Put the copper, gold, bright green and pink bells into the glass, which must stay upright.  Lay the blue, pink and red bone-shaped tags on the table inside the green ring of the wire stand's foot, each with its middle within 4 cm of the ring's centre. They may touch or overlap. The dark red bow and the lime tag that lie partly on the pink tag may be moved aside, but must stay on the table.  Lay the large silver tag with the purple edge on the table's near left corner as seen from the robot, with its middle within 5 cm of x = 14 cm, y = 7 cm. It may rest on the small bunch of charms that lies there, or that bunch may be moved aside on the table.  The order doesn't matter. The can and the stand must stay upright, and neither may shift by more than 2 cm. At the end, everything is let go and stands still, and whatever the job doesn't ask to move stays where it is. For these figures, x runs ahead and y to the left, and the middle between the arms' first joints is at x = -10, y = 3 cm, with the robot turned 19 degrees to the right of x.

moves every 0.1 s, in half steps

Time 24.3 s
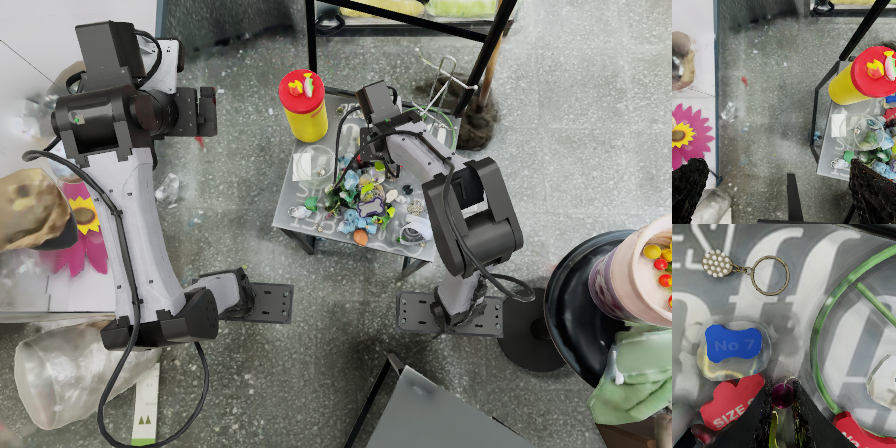C578 R518744343499596529600500502015 L436669330501588547600500498094

R499502497498500499495
R499502497498500499495
R499502497498500499495
R499502497498500499509
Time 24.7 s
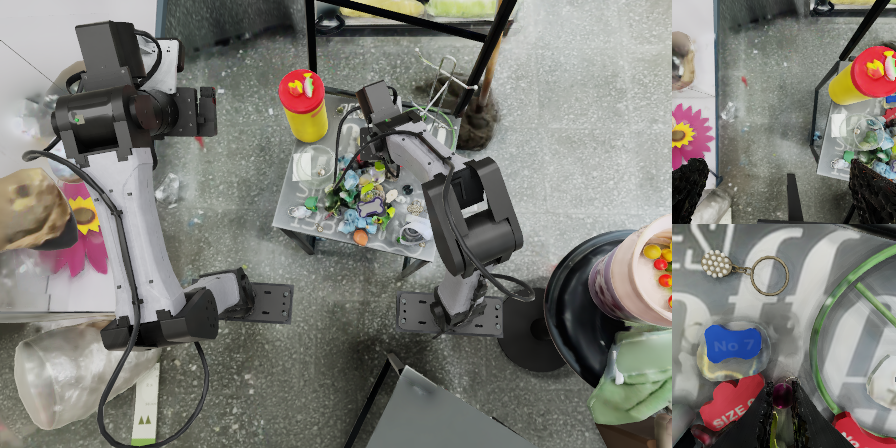C578 R518744343499596529600500502014 L436669330501588547600500498094

R499502497
R499502497
R499502497
R499502497
R499502497
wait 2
R494480506503500502500
R486458515511500505500
R481442519515500507500
R478424524519500507500
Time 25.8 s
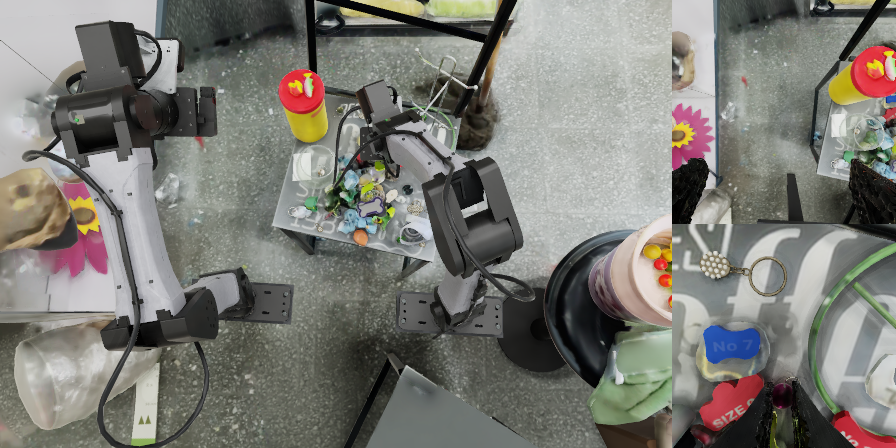C578 R518744343500596529600500501014 L436669330501588547600500498094

R478414524519498507500
R474404521521498509500
R478422512515498507500
R486442503510498507500
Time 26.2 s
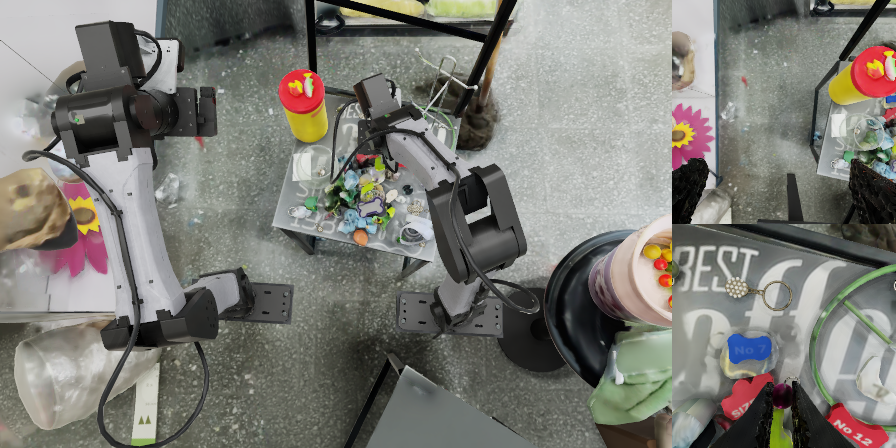C578 R517738345499595532600500501014 L436669330501588547600500498094

R492460497507498504500
R495466497505498503500
R496470495504498505500
R497474493502498504500
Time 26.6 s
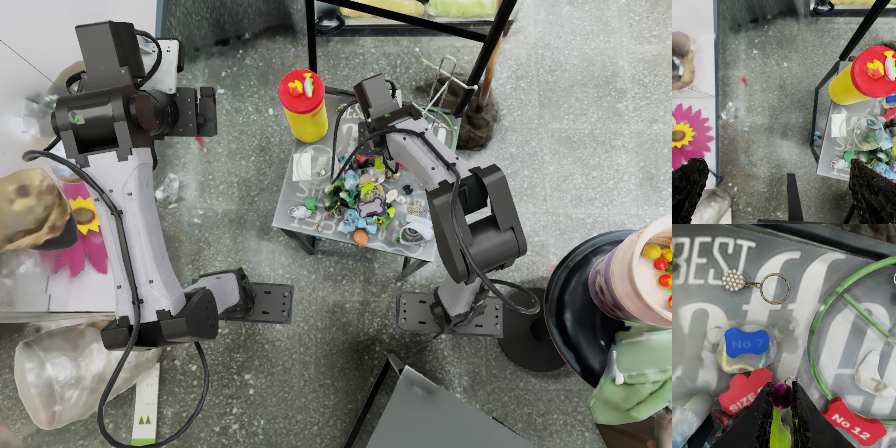C578 R518738344500595530600500501014 L436669330501588547600500498094

R497474493
R493474496504496505500
R492472497504496505500
R492472497505496503500
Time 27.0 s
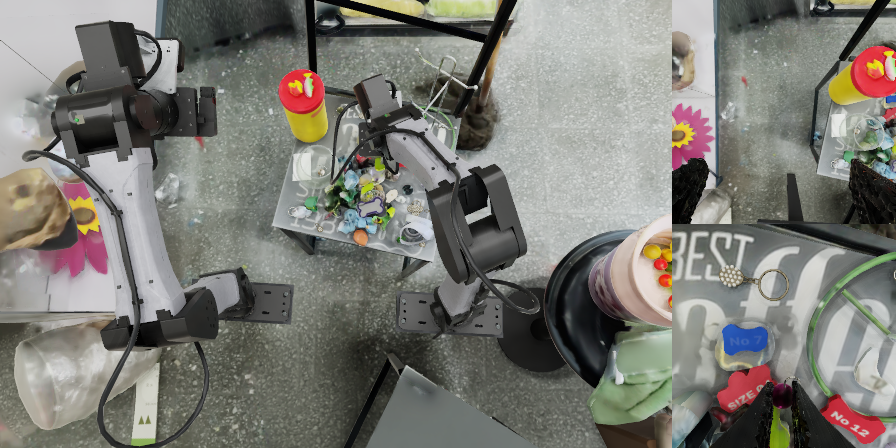C578 R518739343500596530600499501014 L436669330501588547600500498094

R492472497507496504500
R493472500507496504500
R494472501507498504500
R496478500504498505500
